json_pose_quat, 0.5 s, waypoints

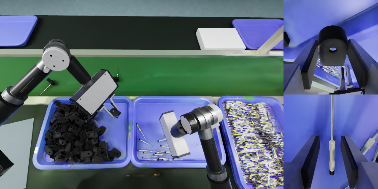R 353 -216 15, 4 0 -100, -96 -26 -4, 20. L 449 17 112, -25 -36 -90, 83 -56 -1, 26. Camera 253 -92 630, 47 -2 -88, -1 -100 2
{"right": {"position": [0.353, -0.216, 0.015], "rotation": [0.014, -0.795, 0.607, -0.017], "gripper": 0.020}, "left": {"position": [0.449, 0.017, 0.112], "rotation": [0.103, 0.859, 0.459, -0.203], "gripper": 0.026}}

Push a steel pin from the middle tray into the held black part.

{"right": {"position": [0.354, -0.214, 0.010], "rotation": [0.015, -0.794, 0.608, -0.018], "gripper": 0.015}, "left": {"rotation": [0.103, 0.858, 0.460, -0.203], "gripper": 0.000}}
